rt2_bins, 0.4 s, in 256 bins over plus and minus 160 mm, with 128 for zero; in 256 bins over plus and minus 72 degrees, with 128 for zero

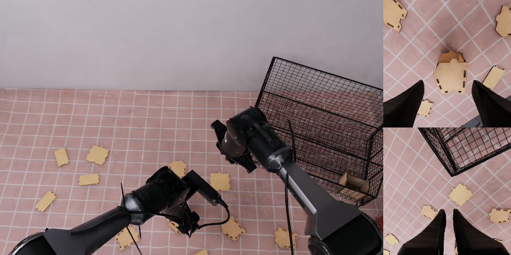R 363 -87 153, 15 9 -98, -77 -62 -17, 12. L 227 43 85, 0 -1 -100, -70 -71 1, 67. Camera 18 8 939, 47 0 -88, 0 -100 1

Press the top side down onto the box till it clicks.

0 128 128 128 128 128 128 226 128 127 128 128 128 128 82
